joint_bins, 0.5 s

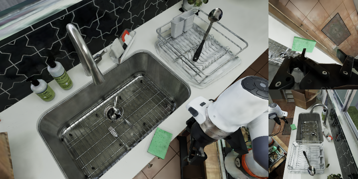R joints -1 -51 -9 -158 8 121 -7, 345 -13 405, 23 21 -95, 6 97 23, 88. Camera 514 107 1043, 4 -47 -88, -100 -7 -1

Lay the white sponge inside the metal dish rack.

119 177 102 163 120 153 106 255
